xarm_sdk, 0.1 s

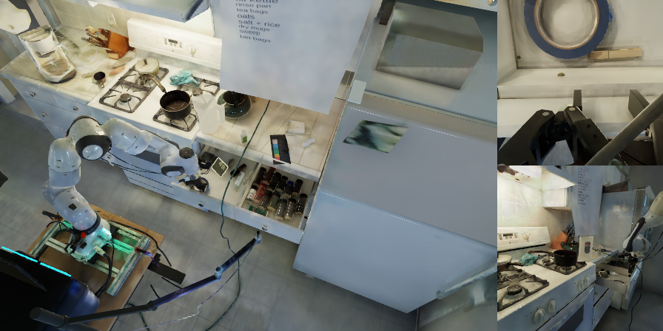R 407 -366 119, 0 -1 -100, 0 -100 1, 51. Camera -294 -975 1638, 52 22 -82, 39 -92 0
arm.set_servo_cartesian([406.6, -365.9, 118.7, 179.4, -0.1, 0.0])
arm.set_gripper_position(489)

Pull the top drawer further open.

arm.set_servo_cartesian([378.5, -366.1, 118.4, 179.9, 0.2, 0.9])
arm.set_gripper_position(487)
